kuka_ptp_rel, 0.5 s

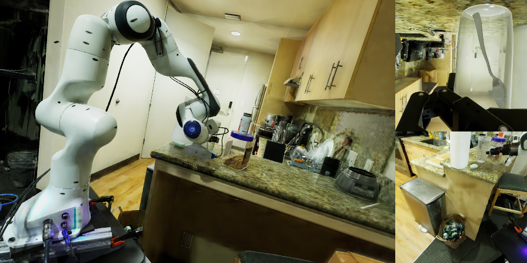R joints 26 5 -32 -136 128 134 -148, 645 41 96, 83 48 -26, -50 86 -1, 88. Camera -201 -675 341, 72 67 -19, 70 -69 22

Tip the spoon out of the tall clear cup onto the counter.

PTP_REL {A1 0.09, A2 5.28, A3 1.60, A4 5.16, A5 2.49, A6 0.06, A7 1.09}
